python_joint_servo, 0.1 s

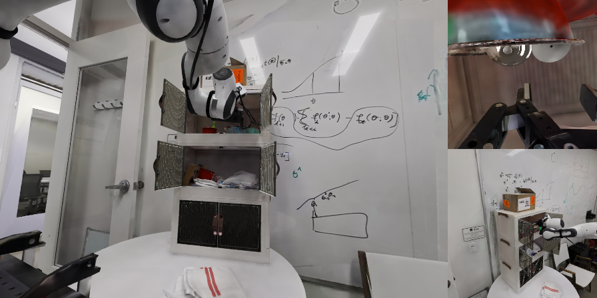R joints -56 59 66 -88 -44 188 -4, 875 -74 681, 94 27 -20, -25 96 13, 56. Camera 4 -448 415, 90 43 10, 43 -90 3
arm.servo_j([-0.975, 1.028, 1.147, -1.529, -0.761, 3.289, -0.070])
arm.gripper.move(0.056)

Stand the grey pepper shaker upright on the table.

arm.servo_j([-0.930, 1.080, 1.128, -1.479, -0.766, 3.300, -0.092])
